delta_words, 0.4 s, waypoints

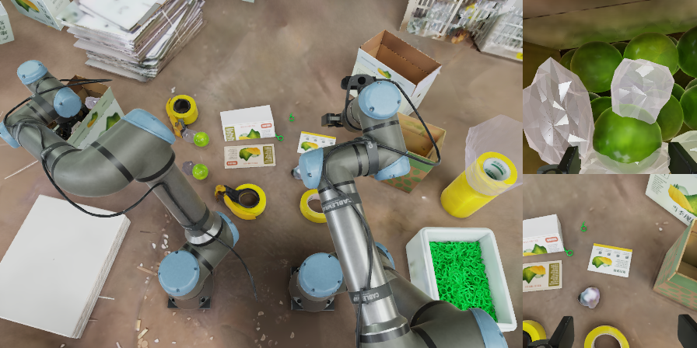R 231 847 599, 1 89 46, 100 -1 -2, 87. L -652 1095 738, 1 100 0, 51 -1 86, 72. Camera 1269, -1 89 46, 100 1 0

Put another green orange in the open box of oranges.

L left 1 up 17 tipaway 0 close 1
